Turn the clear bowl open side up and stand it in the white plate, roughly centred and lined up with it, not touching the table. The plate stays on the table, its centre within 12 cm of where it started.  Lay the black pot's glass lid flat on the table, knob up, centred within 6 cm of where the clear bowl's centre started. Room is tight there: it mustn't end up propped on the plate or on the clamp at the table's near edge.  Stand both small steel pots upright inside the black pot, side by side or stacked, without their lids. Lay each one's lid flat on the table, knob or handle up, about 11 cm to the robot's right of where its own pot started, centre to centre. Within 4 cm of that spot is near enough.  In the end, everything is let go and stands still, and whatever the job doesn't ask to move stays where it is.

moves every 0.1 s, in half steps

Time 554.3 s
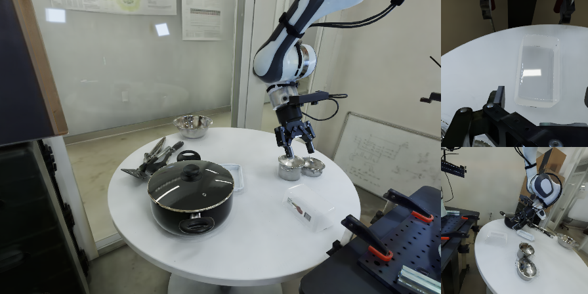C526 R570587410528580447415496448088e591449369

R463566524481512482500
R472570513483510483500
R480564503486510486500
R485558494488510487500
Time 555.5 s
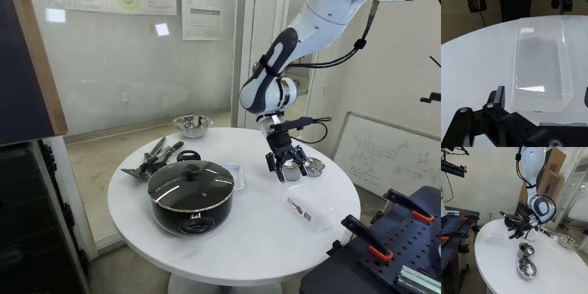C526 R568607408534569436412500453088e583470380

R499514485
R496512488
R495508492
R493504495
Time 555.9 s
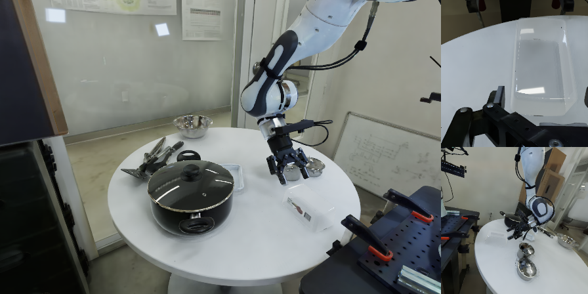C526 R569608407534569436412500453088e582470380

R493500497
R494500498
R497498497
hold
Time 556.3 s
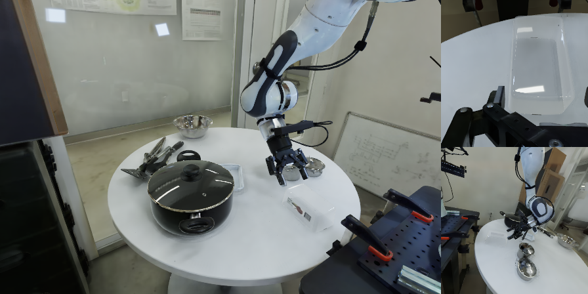C526 R568609406533569436411500454088e582470380

R499496497
R500496500
R500496500
R500496500
R500496500
R500496500
R500496500
R500496500
hold
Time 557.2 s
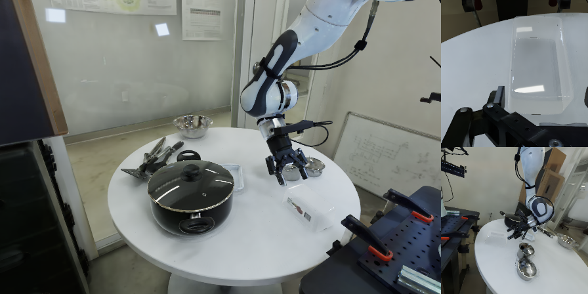C526 R568609406533570436411501455088e582470380

hold
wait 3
R503504497498502499500
R505508493
R506514489
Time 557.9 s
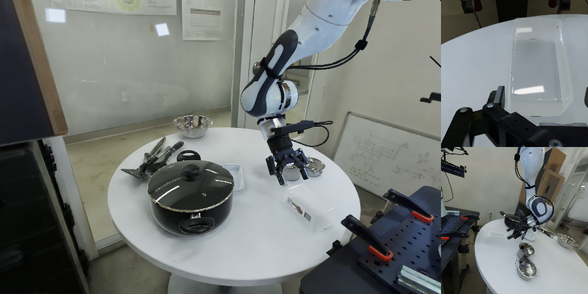C526 R568608406533569436411500455088e582470380

R508518490
R509524488
R508530486
R508534484
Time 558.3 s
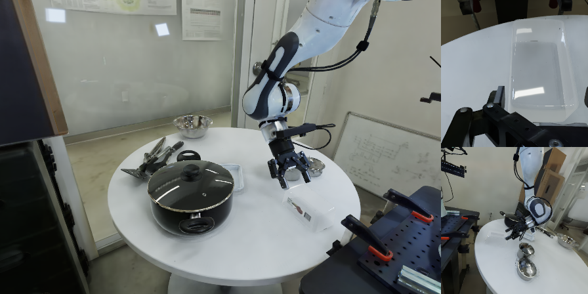C526 R569610404533569436411501455088e582470380

R509538482
R508538484
R508538486
R504532491
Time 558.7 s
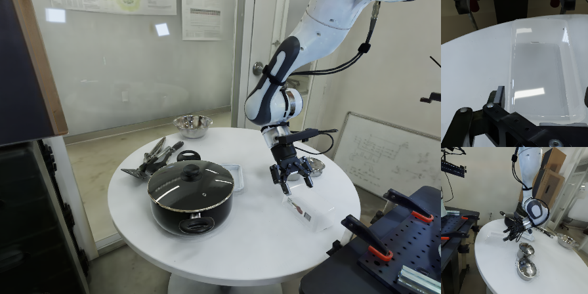C526 R571613401533569436411501455088e582470380

R502526494
R500518500
R499514502
R499514504499500502460
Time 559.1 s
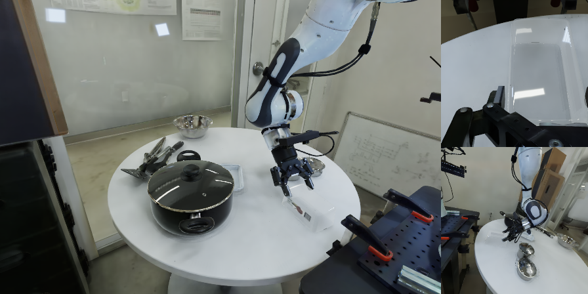C526 R571614400533569436411501455086e582471380

R499514504499500502460
R499514504499500502460
R499514504499500502460
R499514504499500502460
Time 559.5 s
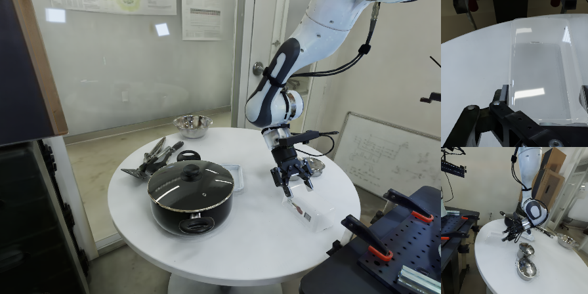C526 R571614400533569436411501455079e582471380

R499514504499500502460
R499514504
R499514504
R499512504
R499512504
R499488504
R499462504
R498440506512508496490
R498416506525516490490
R499408504536522484490
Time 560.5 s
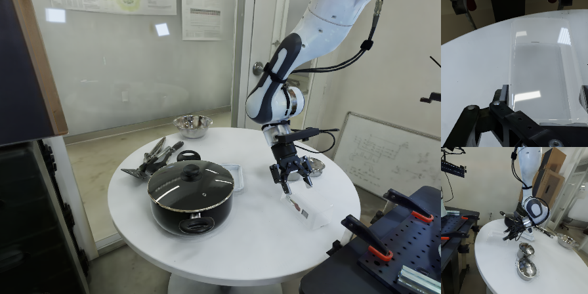C526 R570612402531572438409504460079e583467378

R501408498544524480490
R501414492546524479490
R505422487547524477490
R507428488549522478490
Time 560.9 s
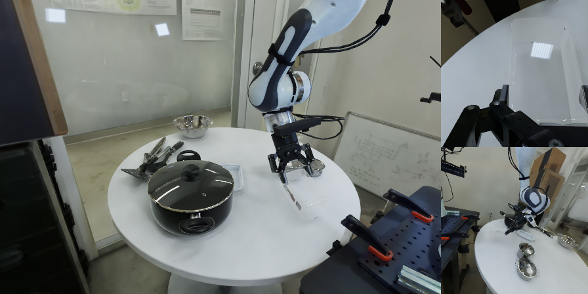C526 R568604404530581449406518473079e583457370

R512432492549520478490
R513434494550518480490
R513436494549518482490
R510438495551518485490
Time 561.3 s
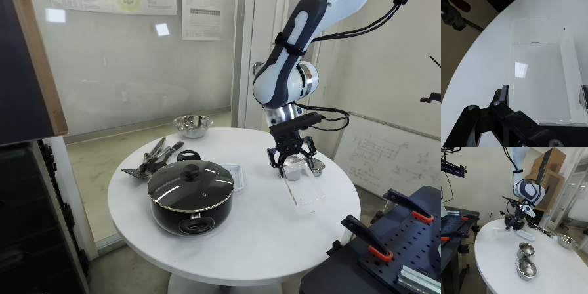C526 R567598405534589469406533491079e583447359

R510440495552518486490
R508444495552518487490
R507448494553518490490
R506454496552516492490
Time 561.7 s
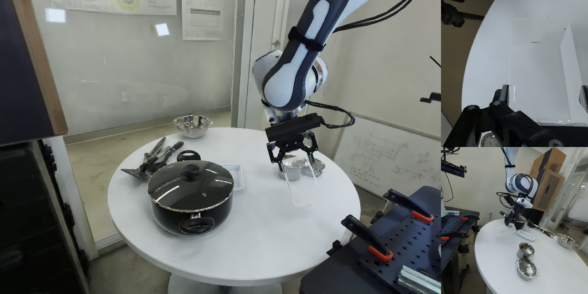C526 R566594407537592487408538507079e584442352

R506456496552516494490
R506462496551516496490
R503466497553518496490
R503470499552518498490
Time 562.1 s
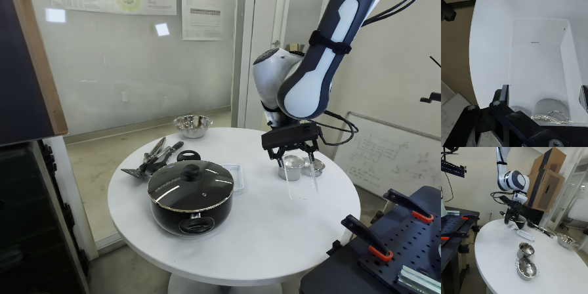C526 R566591408541591511411537527079e583439344

R501474498552516498490
R500480500551516500490
R500484500553516501490
R501492503552518503490
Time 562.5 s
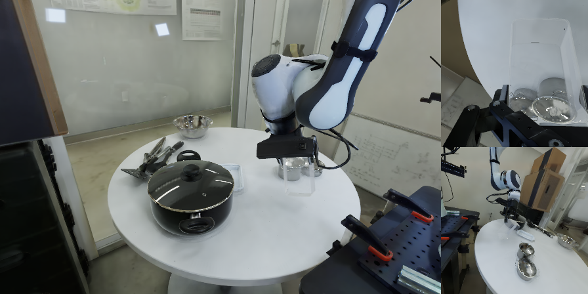C526 R565589408542586528414529542079e581438338

R502500507552518503490
R500508511553518501490
R501512515553516501490
R501520515549514499490
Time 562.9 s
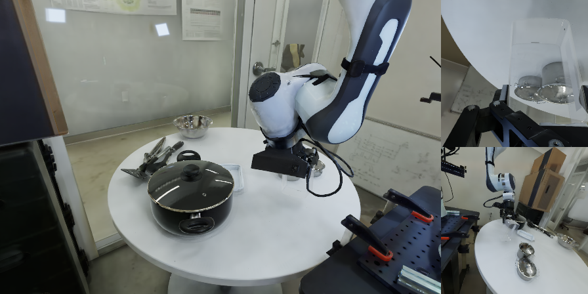C526 R565590407545578543419515556079e575441331

R497522518545512500490
R496522522539508500490
R495518526532506499490
R495508526524502498490
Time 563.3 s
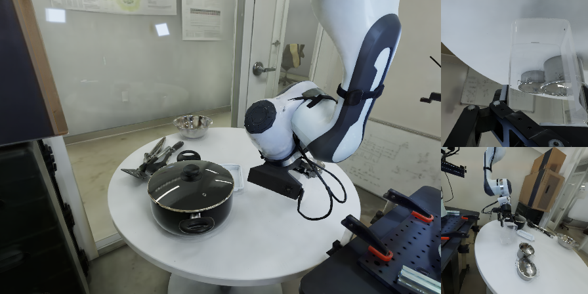C526 R565595407548569554423503564079e565449324

R493504525515498499490e467534468
R494502521509498499490e476528474
R496504518506498500490
R495506513
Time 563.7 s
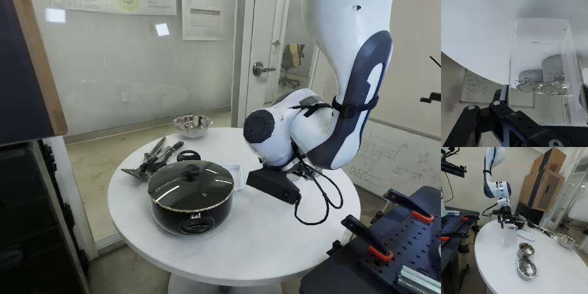C526 R565597408548567556424501565079e561454321

R496504511
R496498511
R495494509
R495490509
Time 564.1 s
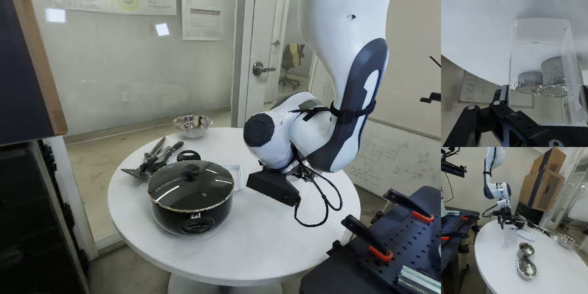C526 R565599409548567557423501564079e559455321

R493490506
R495490507
R499492504
R501494503
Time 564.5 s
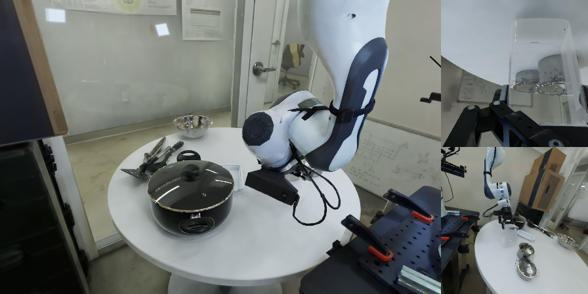C526 R564598410548567558423500564079e559455320

R502496501
hold
hold
hold
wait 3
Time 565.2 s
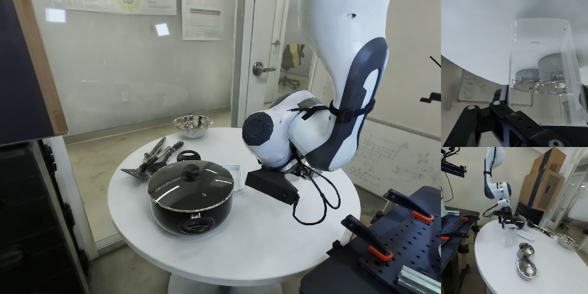C526 R564598410548566558423500564079e559455320

hold
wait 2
R501512498
R501524498
R501528498
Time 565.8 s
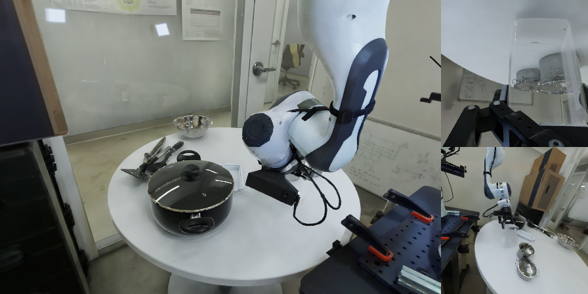C526 R565598410548566558423500564079e559456320

R498528499e477532487
R495524502e479528488
R492518503
R492514503497498501514
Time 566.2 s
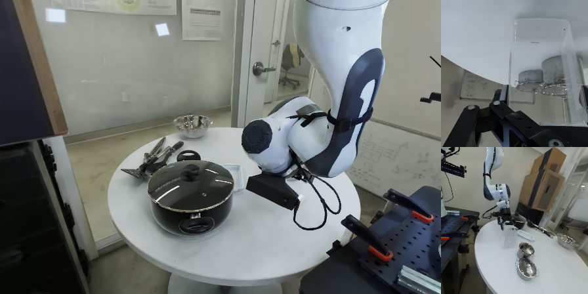C526 R566600409550564558424500565079e557458319

R492512505497498503509
R492510505497498503509
R494508504
R497506503
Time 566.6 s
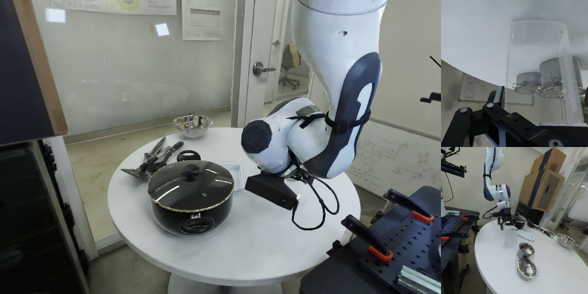C526 R565601410548565558423500564088e556459318

R497504501
hold
hold
hold
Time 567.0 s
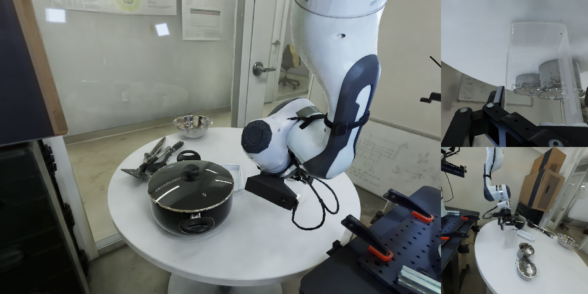C526 R564601410548566558423500564088e556460318

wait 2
R493494489
R487488478
R479480466
R474472456
R472456451e535454470
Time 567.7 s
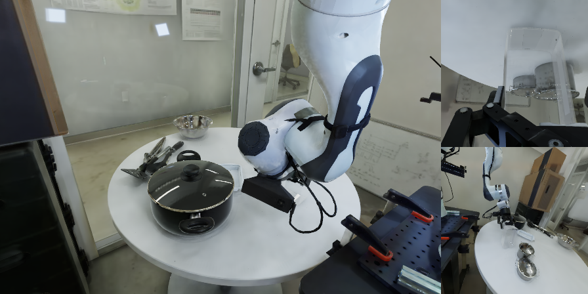C526 R561601407547566559422499563088e557459315

R471442446e547442473
R486432458486504510500
R501426470471504519500
R521426484460506528500
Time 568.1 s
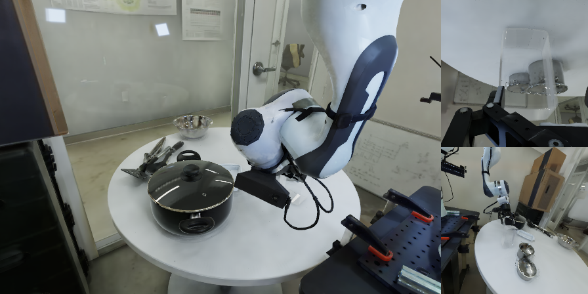C526 R556594404544569558421498562088e563452314

R528428489452506537500
R530438490448506542500
R528444489447506544500
R527454491446504546500
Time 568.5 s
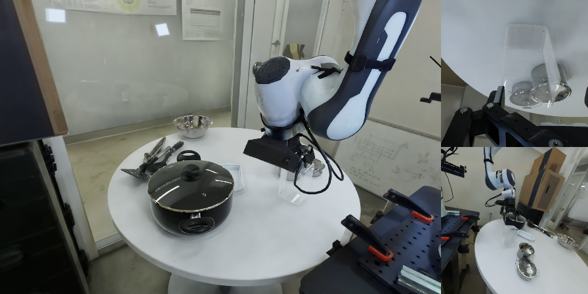C526 R559587407534584543423499564088e576440325

R524458494448504547500
R523466500451502546500
R524472505453502544500
R527478508455500545500
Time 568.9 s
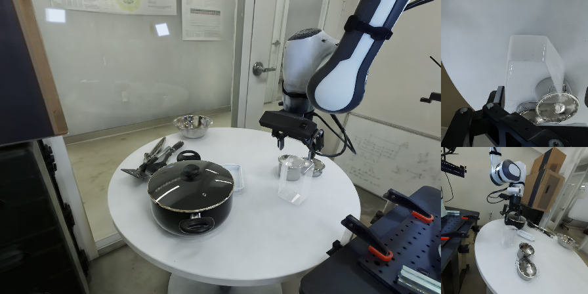C526 R564583410514598517425499567088e594432338

R530482511458500544500
R534484511458498542460
R539484510458498542460
R538484508457498541460
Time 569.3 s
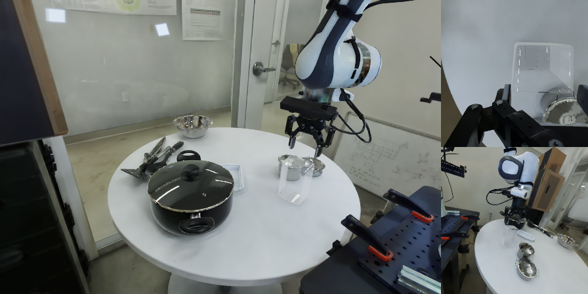C526 R571583414494600497426498568070e601431345

R534482506454498542464
R532486506454498542473
R531492508455500541482
R531502509455500541492
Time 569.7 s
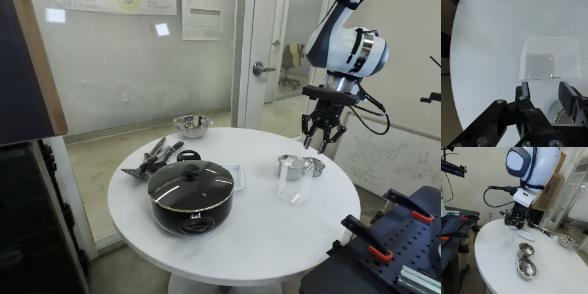C526 R578581415473594477427496568038e606433351

R529512509454500538500
R525522507454500538500
R522528508454500538500
R515536506452500537500
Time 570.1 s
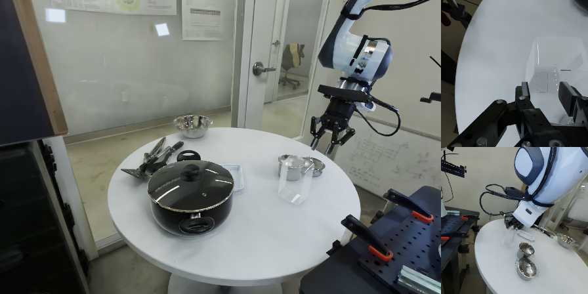C526 R583583416458582462428496569039e606438362

R509542505452498537500
R499546504454498536500
R492546503458498533500
R489540502461500530500
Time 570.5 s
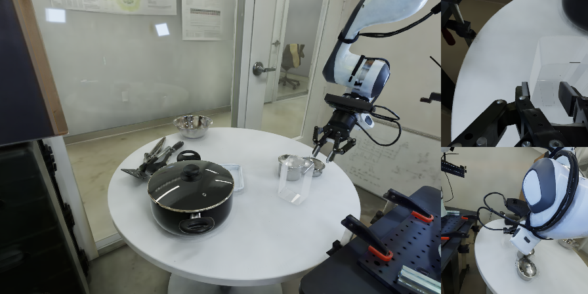C526 R586590416444563446429497570039e606452379

R489532502467500524500
R489522502471500521500
R489512500474500518500
R489506500477500517500
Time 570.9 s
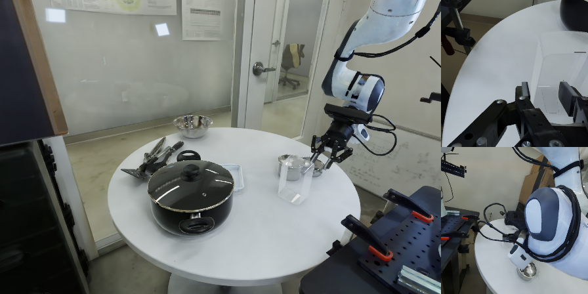C526 R585595415439551440429498570039e608463387

R491504501477500517500
R493502502479500516500
R496498500483500511500
R496494500486500508500
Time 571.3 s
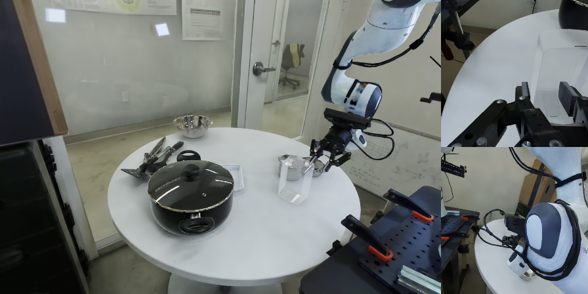C526 R585598415436545437429498570039e610469391

R496488500487500506500
R494482500490500505500
R494482500490500503500
R494482498490500503500
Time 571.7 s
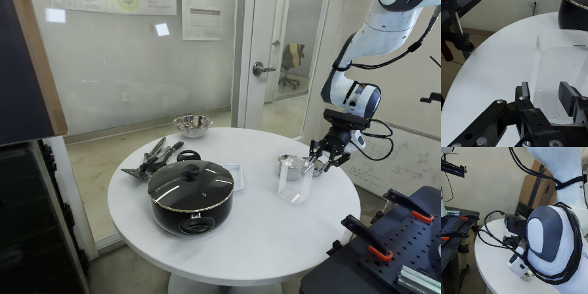C526 R584598416436543436429497570039e610471392

R499486497491502501500
R501490498492502499500
R503496497494500498500
R503498497
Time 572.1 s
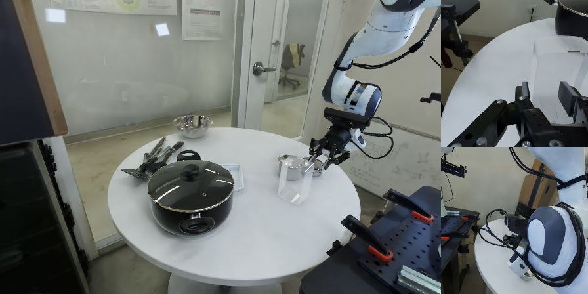C526 R584596416434540436430498571039e611471392

R503502497
R501502496
hold
hold
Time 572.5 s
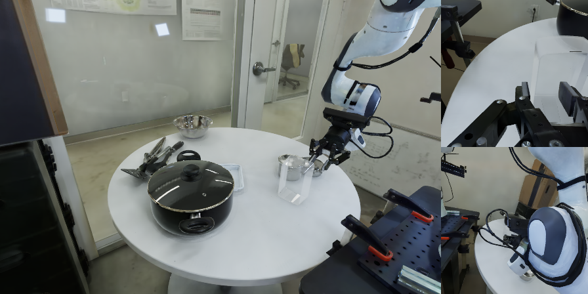C526 R584596416435540435429500570039e611471392

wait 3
R487510484500502500500
R475520469
R463528456
R454534451
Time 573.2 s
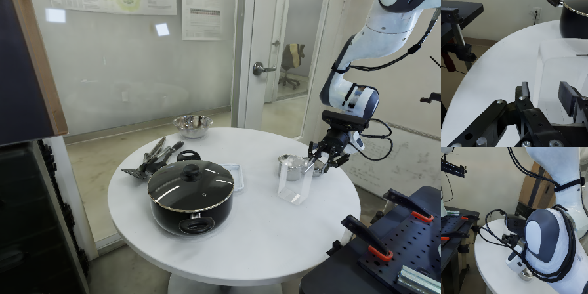C526 R582597413436538434428501570039e611471392

R457532460505504498500
R466526472507506498500
R480516484507506498500
R489510494508506501500
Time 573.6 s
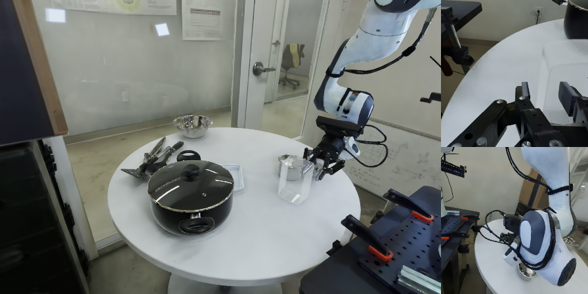C526 R577600407437538433428502569039e608472392

R496506499508506501462
R496506500508506501462
R496504500508506501465
R496504500508506501475
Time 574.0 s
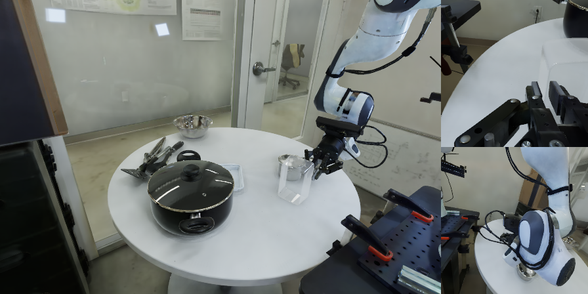C526 R577601408436539434429502570012e608472392

R496502499506506500484
R499498497504504500493
R499496497
hold
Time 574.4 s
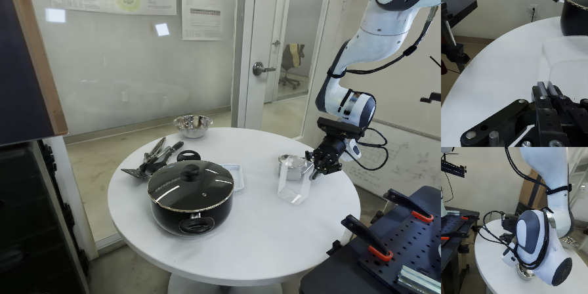C526 R577601407434540436430500571003e608471391

hold
hold
hold
hold
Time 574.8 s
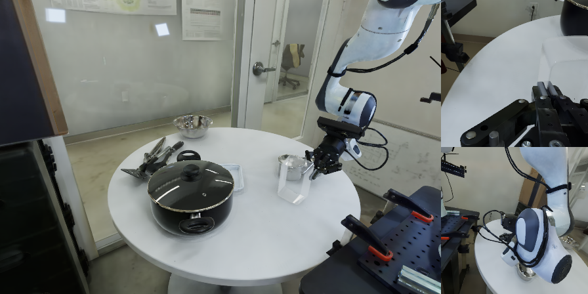C526 R576601407435541436430500572003e607470391

hold
R500478500
R500458500
R481436495513494499497
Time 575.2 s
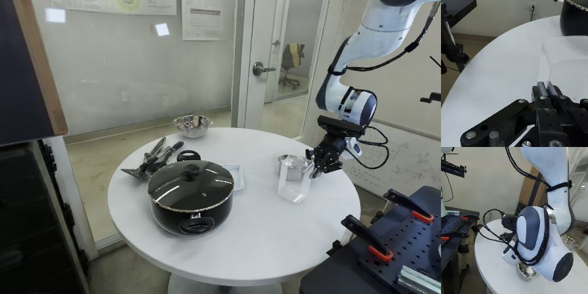C526 R576600407435541436430500572003e607469390

R462420488526490495497
R444432490538484489497
R434448492545482487497
R429464497548482486497
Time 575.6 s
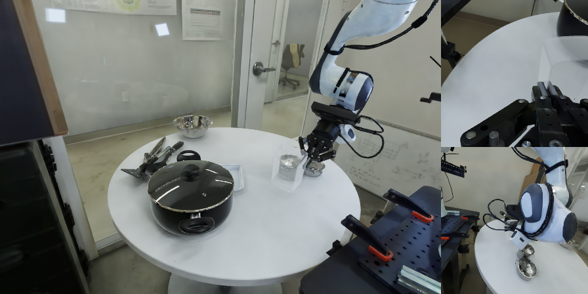C526 R570592408440553440426491567003e604457381

R428478503548482486497
R426486508547484488497
R424488514547484488497
R427488528547484490497
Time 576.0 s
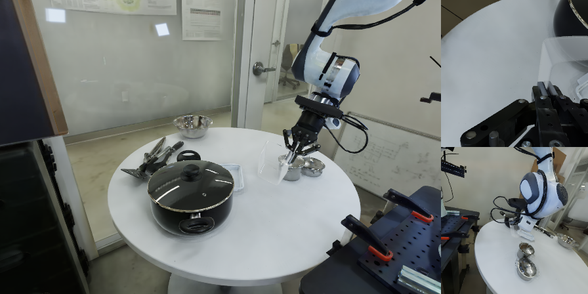C526 R557589410451573452419481555003e597446369

R431486540547484490498
R440492550547484490498
R447498555547484490498
R454504553545482489497
